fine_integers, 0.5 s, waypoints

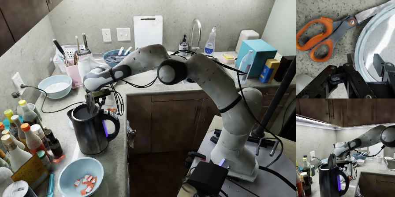R 757 83 188, -6 5 -100, 48 88 1, 40. Camera 51 690 984, 39 -68 -62, -87 -49 0
75738,8288,18803,-7651,-29765,-450,4010

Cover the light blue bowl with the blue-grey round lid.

75390,8090,17003,-8031,-29932,-200,40
